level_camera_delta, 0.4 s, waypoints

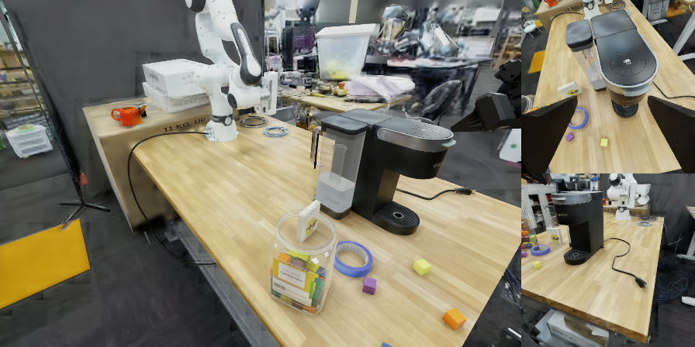R 436 188 508, -40 64 65, 89 13 43, 86. Camera 541, -1 50 87, 100 2 0

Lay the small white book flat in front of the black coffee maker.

R394550476468519532500
